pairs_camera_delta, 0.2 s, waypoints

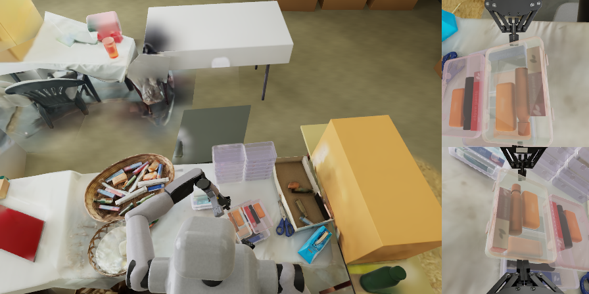R 113 460 1305, -7 -35 93, 84 -53 -14, 0. L 39 321 1389, 51 65 57, -83 54 13, 0. Camera 1419, -1 -56 -83

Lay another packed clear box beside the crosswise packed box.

R: position x=-1 y=-12 z=-3 rotation rx=+1.5 ry=-0.4 rz=+0.2 | L: position x=+8 y=+10 z=-7 rotation rx=-0.9 ry=+1.2 rz=+1.0
